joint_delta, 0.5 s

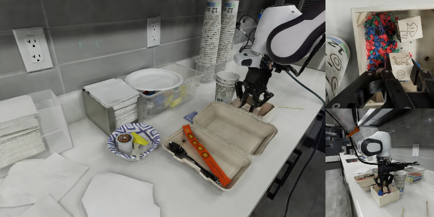R joints -37 6 16 -140 -3 147 -90, 456 -171 47, 0 0 -100, -95 32 0, 30. Camera 405 528 422, 44 -72 -53, -84 -54 4

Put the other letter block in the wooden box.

R486413505470585441427516
